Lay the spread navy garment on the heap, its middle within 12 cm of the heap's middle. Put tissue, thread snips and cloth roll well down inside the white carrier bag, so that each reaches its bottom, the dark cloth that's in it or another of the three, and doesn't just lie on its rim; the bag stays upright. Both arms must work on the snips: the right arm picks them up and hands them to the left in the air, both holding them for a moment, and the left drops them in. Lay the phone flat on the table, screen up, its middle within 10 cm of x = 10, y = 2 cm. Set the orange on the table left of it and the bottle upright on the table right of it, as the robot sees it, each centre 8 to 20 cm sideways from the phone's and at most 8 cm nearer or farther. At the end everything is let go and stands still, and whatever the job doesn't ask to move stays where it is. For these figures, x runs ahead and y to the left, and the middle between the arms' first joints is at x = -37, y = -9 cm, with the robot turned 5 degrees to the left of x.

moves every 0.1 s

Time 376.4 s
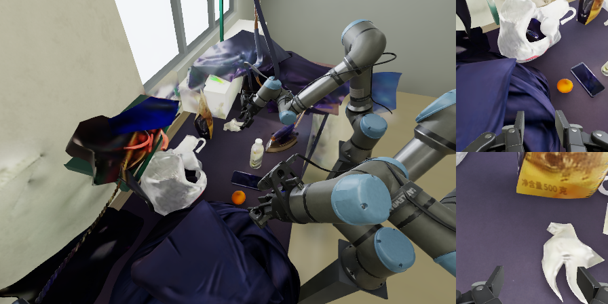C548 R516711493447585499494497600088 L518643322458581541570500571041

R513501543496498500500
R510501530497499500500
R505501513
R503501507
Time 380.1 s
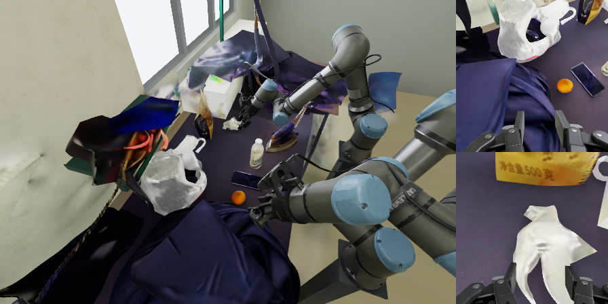C548 R514722500447585496492500600059 L518643322458581541570500571041

R487472447503493506490
R485469441503492506490
R483468435503492506490
R482467435502492507490
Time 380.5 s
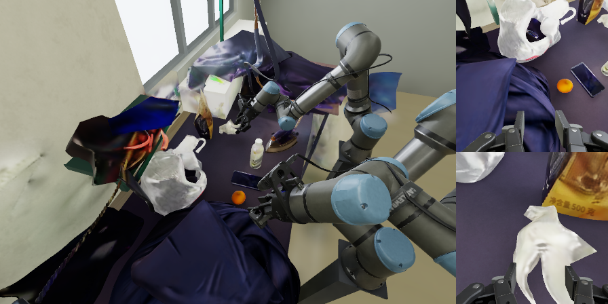C548 R508710476440580493482495598059 L518643322458581541570500571041

R482468435502492507490
R483468436503492507490
R480469436503492506490
R478469436503492506490
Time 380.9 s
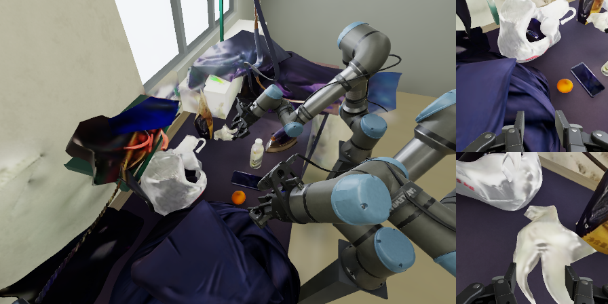C548 R502698453435575489472489596059 L518643322458581541570500571041

R471472437502492505490
R468474438502493504490
R459479442502494501490
R455484443502494499490
